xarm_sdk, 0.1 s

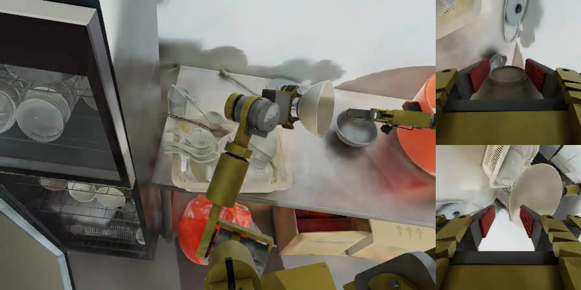R 543 -141 251, 46 85 -26, -48 48 73, 43. L 589 22 247, 38 -75 -54, 70 -15 70, 60. Camera 38 465 939, 53 -20 -82, -20 -97 10
right.set_servo_cartesian([542.9, -141.3, 251.2, 109.4, 38.9, 163.9])
right.set_gripper_position(444)
left.set_servo_cartesian([589.1, 21.9, 247.3, 127.3, 27.9, 46.4])
left.set_gripper_position(617)

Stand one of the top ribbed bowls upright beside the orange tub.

right.set_servo_cartesian([546.5, -125.2, 247.8, 109.4, 38.9, 163.4])
right.set_gripper_position(462)
left.set_servo_cartesian([589.2, 19.9, 253.7, 126.7, 27.7, 46.0])
left.set_gripper_position(201)
